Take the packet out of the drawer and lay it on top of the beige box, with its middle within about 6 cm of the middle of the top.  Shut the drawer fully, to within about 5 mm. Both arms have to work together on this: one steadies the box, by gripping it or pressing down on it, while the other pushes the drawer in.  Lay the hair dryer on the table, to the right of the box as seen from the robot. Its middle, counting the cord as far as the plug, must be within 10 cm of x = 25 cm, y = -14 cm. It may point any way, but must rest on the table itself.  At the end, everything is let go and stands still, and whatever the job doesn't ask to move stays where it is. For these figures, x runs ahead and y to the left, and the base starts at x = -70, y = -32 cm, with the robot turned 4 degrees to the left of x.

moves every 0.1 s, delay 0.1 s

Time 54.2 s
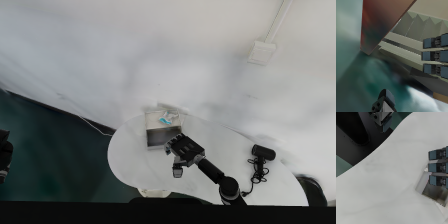C550 R514699328510595470493470405114e584639231 L260700292496600493436492424097e364616315 E500550

L503496525491520502500e520515494
L506498532490523501500e522515493
L510499538490524501500e523515492
L516501544490526500500e525515491
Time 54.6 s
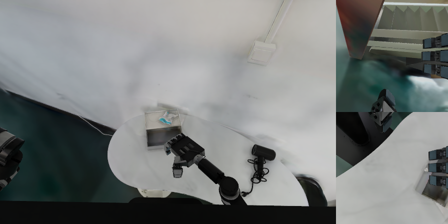C550 R514699328510595470493470405114e584639231 L262698304488598482416481450097e372622312 E500550

L523503551490528499500e526515490
L531507555490529498500e526514489
L540510559490530497500e527513488
L550513561489530496500e528512487
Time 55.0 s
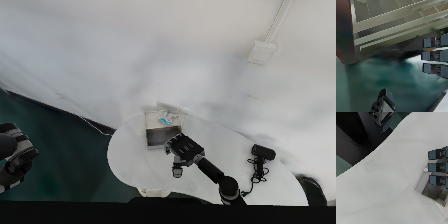C550 R514699328510595470493470405114e584639231 L273700326481595475403478492097e383628308 E500550

L559516562490530495500e528510487
L568516562490531495500e527509487
L577516558489531495500e528508487
L586517554489530494500e528506486
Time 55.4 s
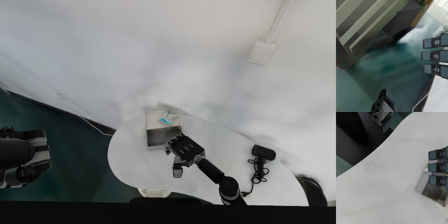C550 R514699328510595470493470405114e584639231 L301706352476592471409488539097e395632302 E500550

L592515550490530494500e527505486
L597513544491529494500e527504487
L601510537491527495500e527502487
L605507531491526496500e529501488
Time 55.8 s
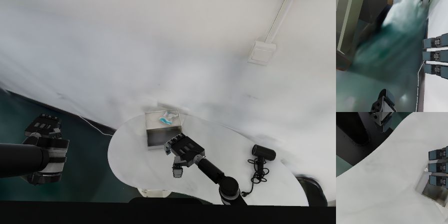C550 R514699328510595470493470405114e584639231 L341712372471591469433504575097e406634296 E500550

L606503526492525496500e527499488
L603498520494524497500e525498489
L600493515495522497500e524497490
L598490509495520497500e524496490
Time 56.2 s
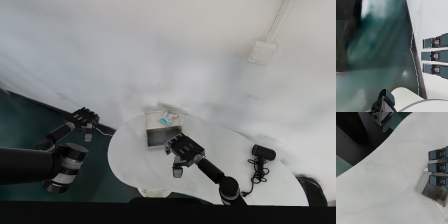C550 R514699328510595470493470405114e584639231 L386712382465589470465517592097e418633291 E500550

L593486507496519498500e522496491
L588482504498517498500e521495491
L582480501499515498500e521495491
L574479499499513499500e519494493
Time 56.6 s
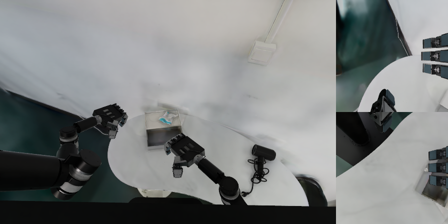C550 R514699328510595470493470405114e584639231 L425706383462589475491523597097e427631287 E500550

L566478497500511499500e517494493
L559477497501510499500e515495494
L551479496501509499500e513495495
L542482496501507499500e511495496
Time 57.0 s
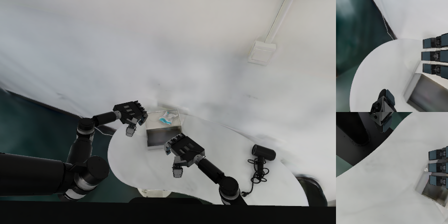C550 R514699328510595470493470405114e584639231 L452696381459589481507523597097e434629284 E500550

L532486496500505499500e508496497
L522489498500503499500e506498498
L513493499e504499498
L505497500e502500499
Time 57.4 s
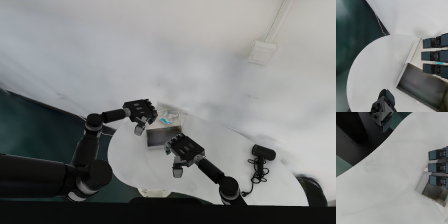C550 R514699328510595470493470405114e584639231 L464691380459590484513523596097e437627283 E500550

hold
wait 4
R502505500 L499504504501501500518
R504510501500499500500 L498508507501501500518
R504512502 L498509508500500500505
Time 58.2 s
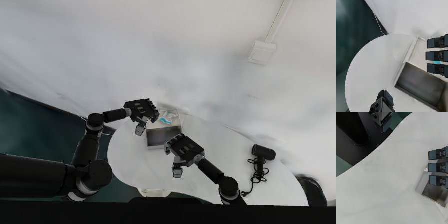C550 R514700328510595469494470405114e585639232 L465691380460590485514523596112e436628284 E500550

R504512502500499500500 L497509509e476513507
R504511502 L497509510e472515507
R505512502500499500500 L498509509
R505512503 L496510508
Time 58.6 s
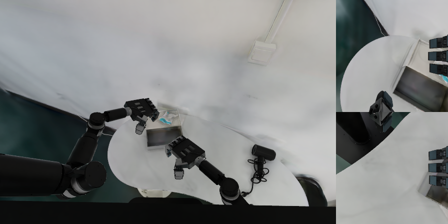C550 R516705328511595469495470405114e593643237 L463695385459590485514523596114e428632287 E500550

R505512503500499500500 L497509509e482505509
R504511503 L498508509e480506510
R504511502500498500500 L497510508
R505511503 L498509509
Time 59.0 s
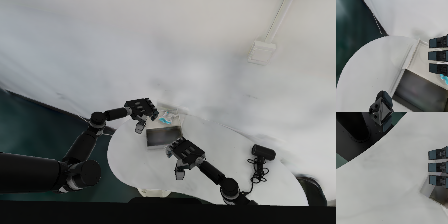C550 R517710329511595470497470405114e604646245 L463699388459590485514522596114e422633291 E500550

R504512503 L497510508
R504512505 L498510508
R503512503 L498509507e488500510
R502507503 L499505504e489502506
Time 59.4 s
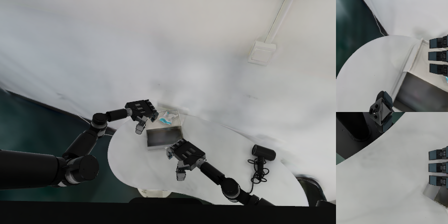C550 R518715330511595469498469405114e612647255 L462703391459590484514523596114e419632295 E500550

R501506503 L499506502
R501508503500499499500 L499508503
R501508503 L500507503
R500506503 L500507502
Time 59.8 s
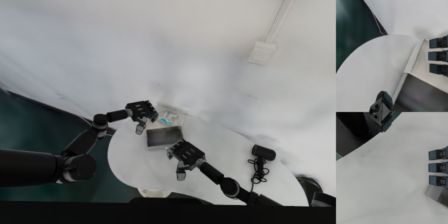C550 R519718331512594469498469405114e614647260 L461706392459590484514523596114e416632297 E500550

R500506503 L500508501
R500506503 L500507501
R500506502 L500505501
R500505502 L500505500
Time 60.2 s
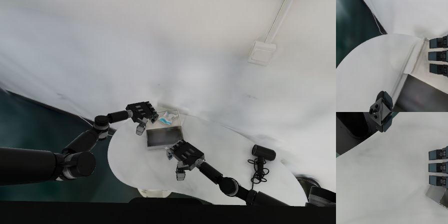C550 R518720332512594469498469405114e615647263 L461709393459590485514523596114e416631299 E500550

R500504502 L500505500
R500504502 L500504500
R500504502 L501504500
R501504501 L500504500
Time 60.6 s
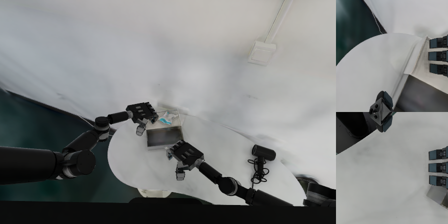C550 R518722332512594469499469405114e615647266 L461711393459590485514523596114e415631300 E500550

R500503501 L500503500
R500502501 L500503500
R500502501 L500503500
R500503501 L500502500e495501502
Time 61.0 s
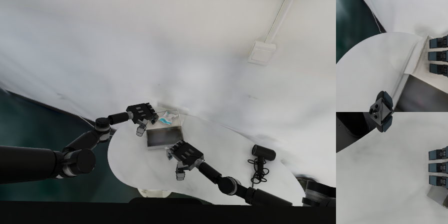C550 R518723333512594469498469405114e615647267 L461712393459590485514523596114e415631300 E500550

R500503501 L500502500
R500502501 L500503500
R500502501 L500503500
R500503501 L500503500
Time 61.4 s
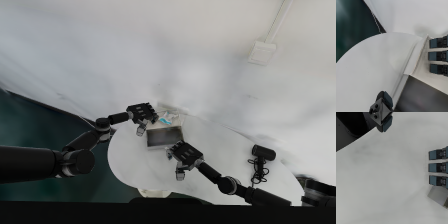C550 R518724333512594469499469405114e615647268 L462713393460590485514522596114e414631301 E500550

R500503501 L500503500
R500502501 L500503500
R500502501 L500503500
R500502501 L500502500
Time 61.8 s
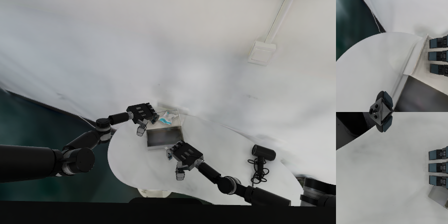C550 R518725333512594469498469405114e615647269 L462713394460590485514522596114e414630302 E500550

R500502501 L500502500
L500502500
hold
hold
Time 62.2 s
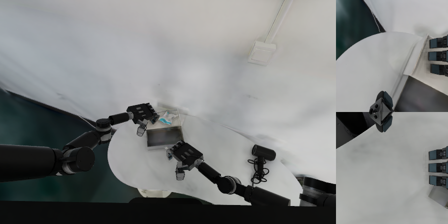C550 R518726334512594469498469405114e614646270 L462714394460590485514522596114e414630302 E500550

hold
R499501505
R499501511
R498500513
R497499513
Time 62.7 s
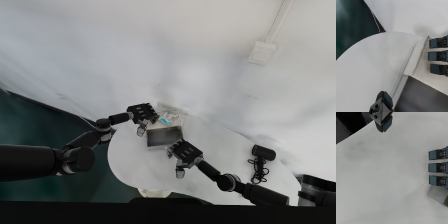C550 R519726337512594470498470405114e614646272 L462714394460590485514522596114e414630302 E500550

R498500513
R498500512
R498500512
R498500513
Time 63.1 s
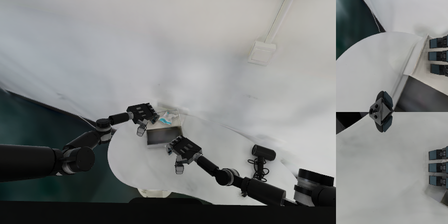C550 R518726342512594470498470405114e612645277 L462714394460590485514522596114e414630302 E500550

R498500513
R498499513e494499505
R498499513e493499505
R498501512
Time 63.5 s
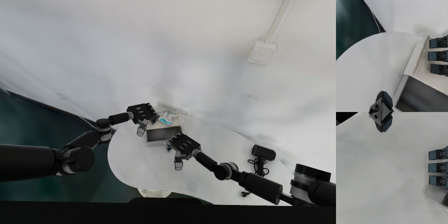C550 R517726347512594469498469405114e610644281 L462714394460590485514522596114e414630302 E500550

R498500513
R498500513
R498500513
R498500513
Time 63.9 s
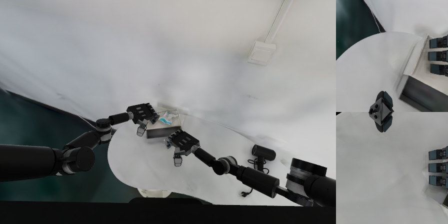C550 R516726353512594469498469405114e608643286 L462714394460590485514522596114e414630302 E500550

R497500513
R498500513
R499499508e495500500
R499499507e495501498
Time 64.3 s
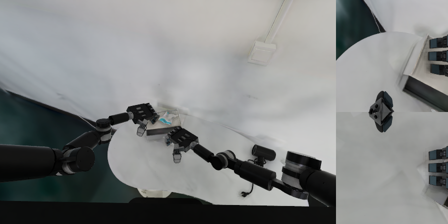C550 R515725358512594469498469405114e606641290 L462714394460590485514522596114e414630302 E500550

R500502508
R499501508
R499500508
R499500507
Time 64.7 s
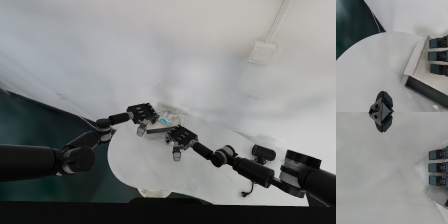C550 R515726361513594469498469405114e604641292 L462714394460590485514522596114e414630302 E500550

R499500507
R499500506
R499500505
R499500505e496501499
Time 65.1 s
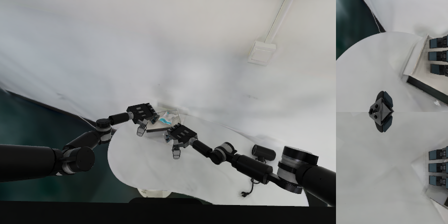C550 R515726364513594469498469405114e603639294 L462714394460590485514522596114e414630302 E500550

R499500505e496501498
R501501504
R500501504
R499501503
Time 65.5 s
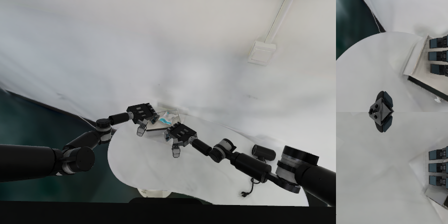C550 R514726365513594470498470405114e601639295 L462714394460590485514522596114e414630302 E500550

R499500503
hold
R500500502
R500500503
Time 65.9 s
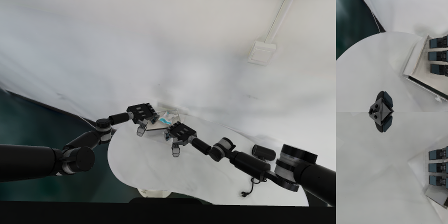C550 R514726366513594469498469405114e600638296 L462714394460590485514522596114e414630302 E500550

R500500503
R499500502e497501497
R499500502e496502497
R502502503
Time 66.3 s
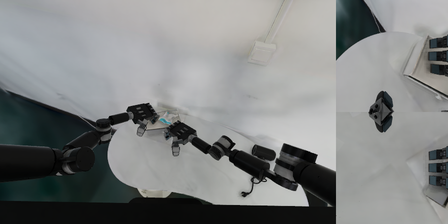C550 R514725368512594469498469405114e599638296 L462714394460590485514522596114e414630302 E500550

R500501502
R499501502
R499500502
R500500502
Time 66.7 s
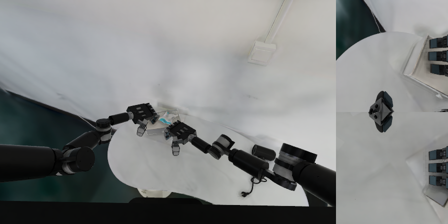C550 R514726369513594469498469405114e599638296 L462714394460590485514522596114e414630302 E500550

hold
hold
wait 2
R504497498500500500483 L500499500
R508493496500500501483 L500498500
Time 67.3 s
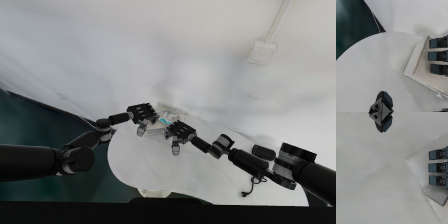C550 R514725369513594470498470405104e599638296 L462714394460590485514522596114e414630302 E500550

R509494496 L500498500
R510494496 L500497500
R512494495 L500496500
R510494496 L500497500
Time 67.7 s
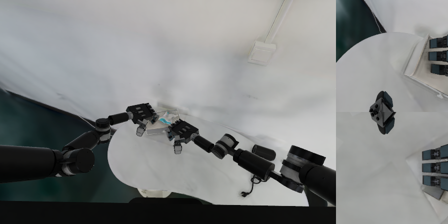C550 R517721368512595470499470405098e605639295 L461713394459590485514522596114e414630302 E500550

R510494496 L500497500
R511494495 L500497500
R510494495 L500497500
R511495496 L501497500
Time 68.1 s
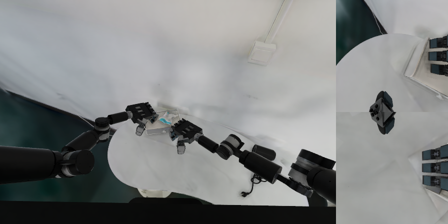C550 R521718366511595470499470405098e612640292 L460712394459590485513522597114e414631301 E500550

R512495497 L501497500
R511496497501501499500 L500497500
R512497497 L500497501
R513498497 L500497500
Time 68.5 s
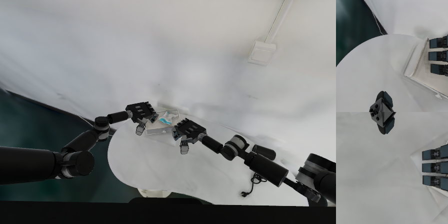C550 R525715364511595471498471404098e617641289 L461711394459590485513522597114e414631300 E500550

R512498498500501501500 L500497500
R513499499501502501500 L500497500
R514499499 L501497500
R513500499501501500500 L500497501e495503500
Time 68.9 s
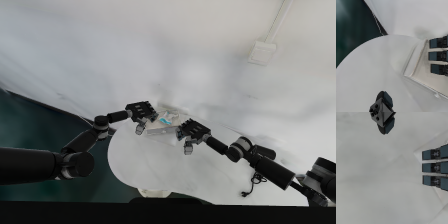C550 R531714363510595471497471404098e621641286 L460709394459590485513522597114e414632300 E500550

R513500499501502500500 L500497500e494503500
R514500498 L500497500
R513501499501501500500 L500497500
R513501500501502500500 L500497500
